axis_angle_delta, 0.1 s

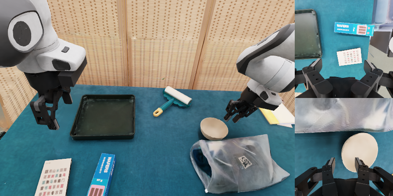R 576 -330 101, -8 33 -94, -22 91 34, 42. L 335 252 319, 2 1 -100, -100 -1 -2, 85. Camera 8 16 670, 76 3 -65, 6 -100 3

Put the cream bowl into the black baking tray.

right position: 0.1 0.2 -0.5; rotation: 0.87 0.03 -0.49 0.6; gripper: 4.2
